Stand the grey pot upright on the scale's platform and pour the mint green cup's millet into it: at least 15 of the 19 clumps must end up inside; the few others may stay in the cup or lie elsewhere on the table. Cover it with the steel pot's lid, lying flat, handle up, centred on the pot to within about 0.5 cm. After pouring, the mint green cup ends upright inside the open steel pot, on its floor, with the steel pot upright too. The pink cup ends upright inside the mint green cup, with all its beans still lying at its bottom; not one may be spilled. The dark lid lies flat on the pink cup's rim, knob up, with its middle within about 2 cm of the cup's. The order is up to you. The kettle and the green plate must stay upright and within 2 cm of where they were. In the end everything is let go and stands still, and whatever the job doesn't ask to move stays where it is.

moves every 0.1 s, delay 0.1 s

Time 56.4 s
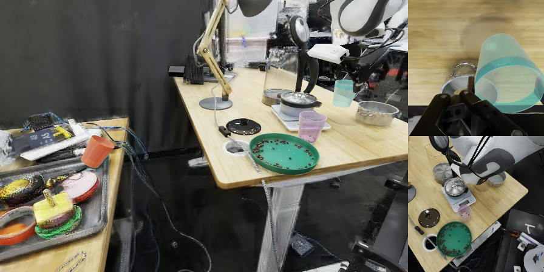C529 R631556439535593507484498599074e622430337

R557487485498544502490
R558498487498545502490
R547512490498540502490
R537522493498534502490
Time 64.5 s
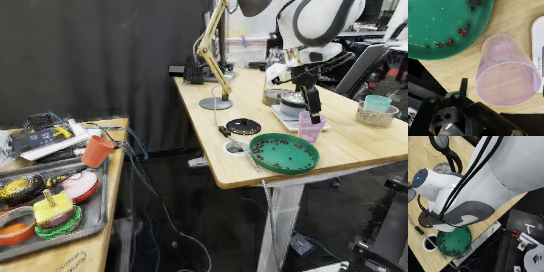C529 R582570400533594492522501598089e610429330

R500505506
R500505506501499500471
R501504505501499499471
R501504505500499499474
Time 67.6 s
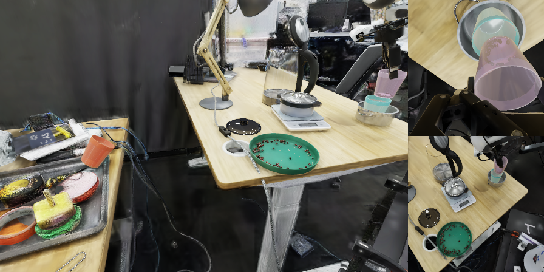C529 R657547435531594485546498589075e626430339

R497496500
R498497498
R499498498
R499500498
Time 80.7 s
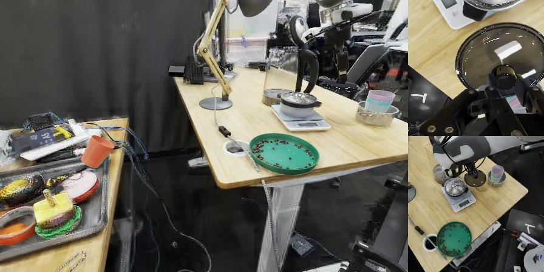C529 R623548434530594485540502591028e616431338

R586494504501504498490
R582497504501503498490
R568502504501502498490
R555508504
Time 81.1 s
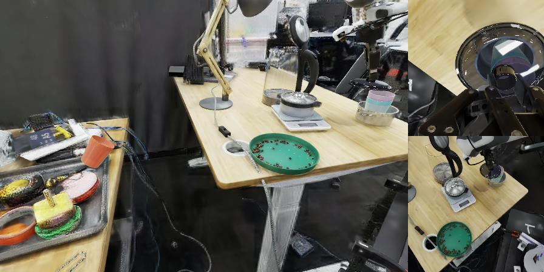C529 R647548435528595485545501589028e621431339

R534513503
R519516502499500497490
R509515502
R505512502
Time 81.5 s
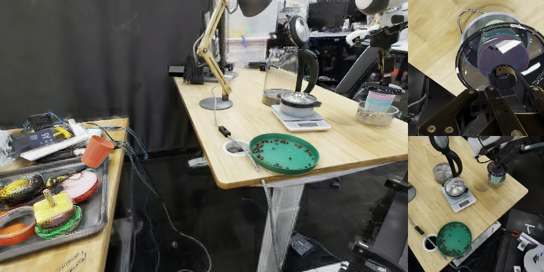C529 R655553435529594484546501589028e622432341

R503507503
R502502502
R502498502
R501497502
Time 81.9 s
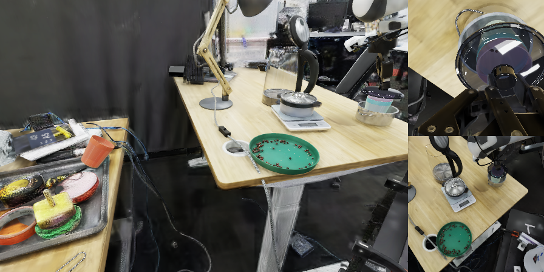C529 R655555435530594484545501589028e621433343

R501497502
R501497502
R501497502
R501497502
R502497502
R502497501
R501498501
hold
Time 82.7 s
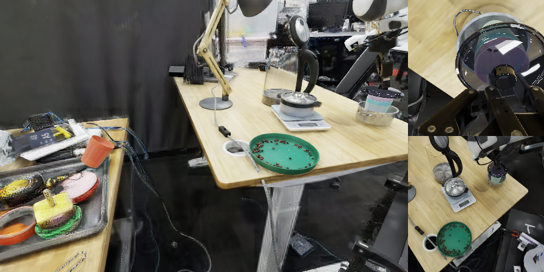C529 R656555436530594484546500589028e621433343

hold
hold
hold
R500500498500500500527
R500500498500500500527
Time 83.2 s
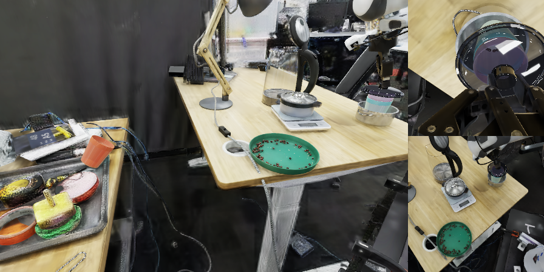C529 R656555436530594485546500589028e621433343

R500500498500500500527
R500500498500500500517
R500496498500500500508
R500491498
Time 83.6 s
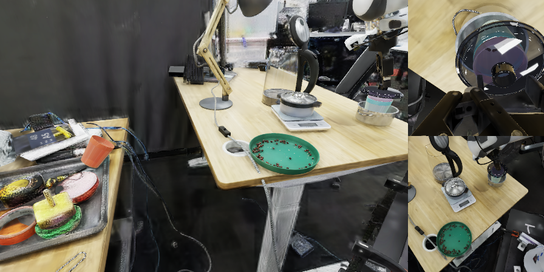C529 R656554436530594485546500589056e621433343

R499480497
R498469497
R491457492
R485449487
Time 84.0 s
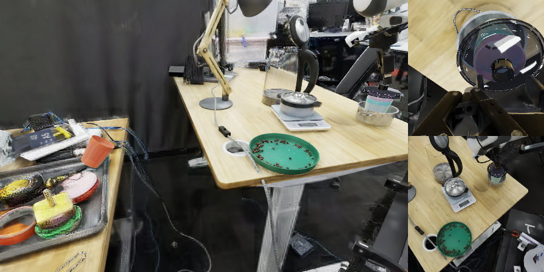C529 R654548436529594484546501589056e622431339

R485455485
R488463485
R495477489
R501488491500501497500
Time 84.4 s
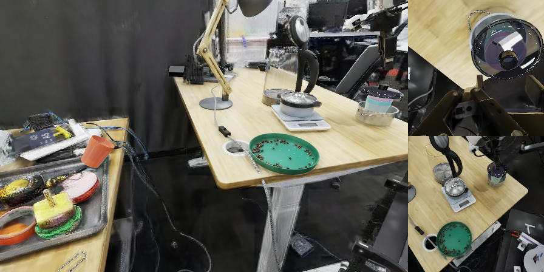C529 R649538434528595484545502589056e624428335

R504495493500501497500
R505497494500501496500
R505497495501501496500
R505497495501501496500
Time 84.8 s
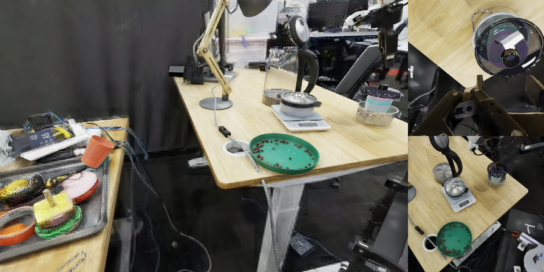C529 R650538433529594484545501589056e625428333

R503497495
R501498496
R499498497
R499499499
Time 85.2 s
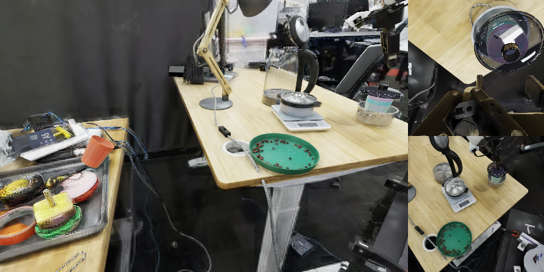C529 R650537432531594484546500589056e626427332

R499499500
hold
hold
hold
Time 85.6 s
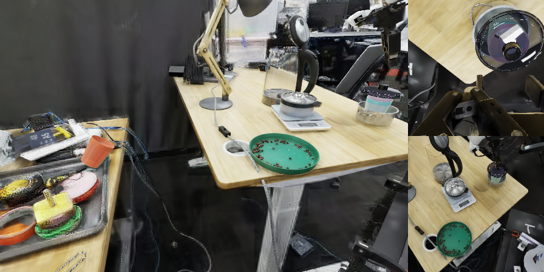C529 R650537432531594485546500589056e626427332

hold
hold
hold
hold
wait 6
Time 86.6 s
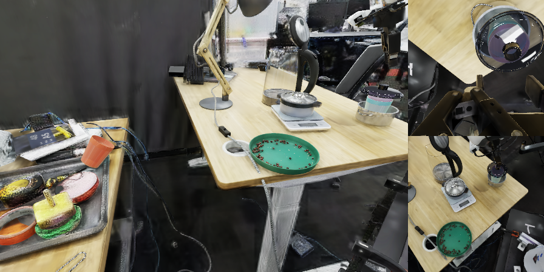C529 R650537432531594484546500589056e626427332

hold
hold
hold
hold
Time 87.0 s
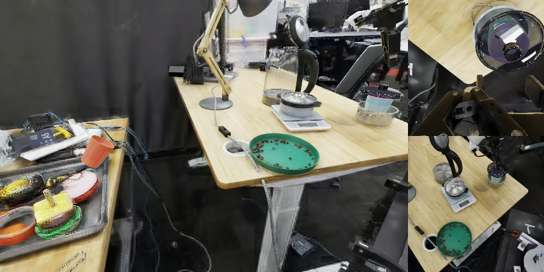C529 R650537432531594484546500589056e626427332

hold
hold
hold
hold
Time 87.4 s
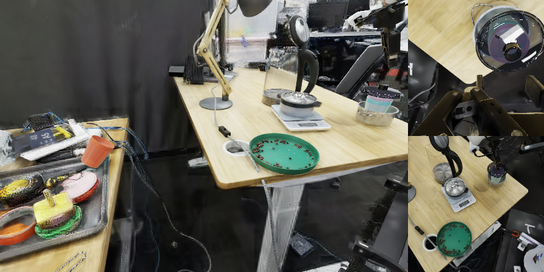C529 R650537432531594484546500589056e626427332

hold
hold
hold
hold
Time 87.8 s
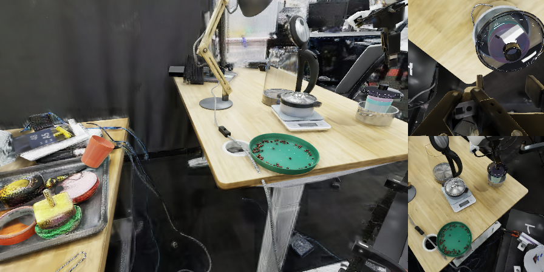C529 R650537432531594484546500589056e626427332

done
